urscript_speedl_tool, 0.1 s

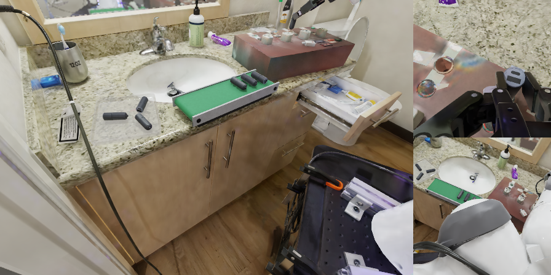R 375 198 924, -55 71 44, 62 -1 78, 21. Camera 354, 3 70 71, 100 -4 0

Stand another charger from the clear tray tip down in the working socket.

speedl(in_tool([0.000, 0.000, 0.000, 0.00, 0.00, 0.00]), a=5)
rq_move(255)
